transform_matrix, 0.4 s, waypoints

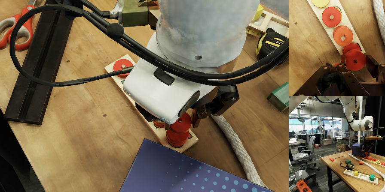R 723 22 78, 0 -1 -100, -81 59 0, 36. Camera 911 149 571, -31 -35 -88, -75 66 0
matrix: -0.589 -0.808 -0.005 0.723 -0.808 0.589 -0.008 0.022 0.009 -0.001 -1.000 0.078; gripper: 0.036

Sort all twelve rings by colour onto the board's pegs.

matrix: -0.588 -0.809 0.002 0.724 -0.809 0.588 -0.001 0.022 0.000 -0.003 -1.000 0.071; gripper: 0.000
